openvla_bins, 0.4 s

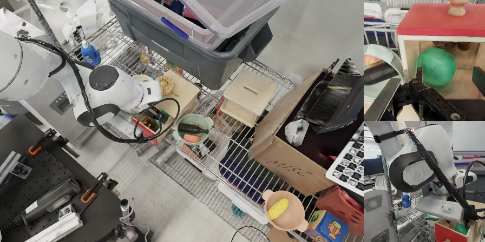R -92 -21 924, 27 24 93, -80 -49 36, 70. Camera 891, -1 -46 -89

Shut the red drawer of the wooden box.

102 131 70 118 115 136 200
